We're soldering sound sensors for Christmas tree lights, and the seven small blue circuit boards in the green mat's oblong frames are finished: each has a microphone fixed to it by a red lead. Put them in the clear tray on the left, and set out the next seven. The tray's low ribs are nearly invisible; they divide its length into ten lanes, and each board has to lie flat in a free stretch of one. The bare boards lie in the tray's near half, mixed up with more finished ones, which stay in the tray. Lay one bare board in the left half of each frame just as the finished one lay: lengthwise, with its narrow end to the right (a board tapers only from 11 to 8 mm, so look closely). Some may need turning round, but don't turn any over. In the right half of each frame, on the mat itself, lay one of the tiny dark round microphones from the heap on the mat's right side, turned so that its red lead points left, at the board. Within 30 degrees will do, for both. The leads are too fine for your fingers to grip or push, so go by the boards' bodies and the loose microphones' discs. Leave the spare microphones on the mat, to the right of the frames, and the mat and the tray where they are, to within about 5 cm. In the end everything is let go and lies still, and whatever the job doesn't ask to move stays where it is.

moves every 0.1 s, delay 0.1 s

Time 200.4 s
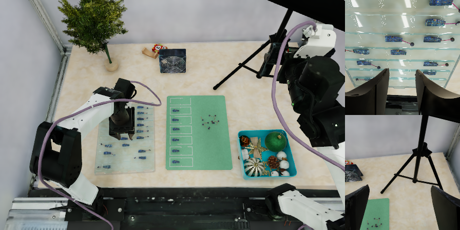C561 R575633372508511599600504492087 L454725355498599513600501506040

L497518497
L499520498498502499500
L499520498
L500520498
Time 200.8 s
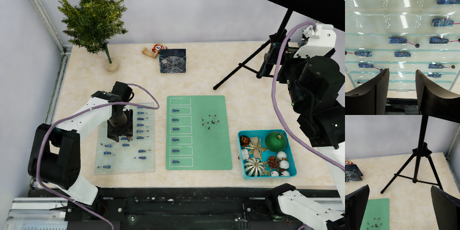C561 R575633372508511599600504492087 L452728354498599514600501505040

L499521497497501499500
L499522496497501500500
L499521496496501500500
L499518496496501500500
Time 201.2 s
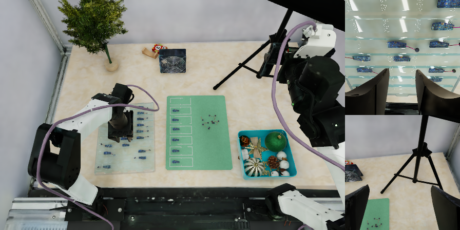C561 R575633372508511599600504492087 L452730355499599516600500505040

L499516496496501500500
L499516495495501500500
L498516494494501500500
L498515494494501500500
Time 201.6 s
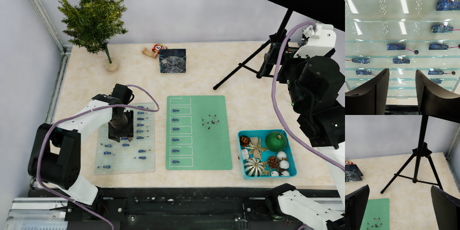C561 R575633372508511599600504492087 L453730355499599517600500505040

L498514494495501501500
L499509495497501500500
L500503498
hold
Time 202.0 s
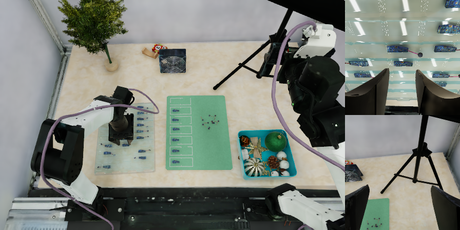C561 R575633372508511599600504492087 L452734353499599512600501504040

hold
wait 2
L500502500
L500505499500501500500
L500506499
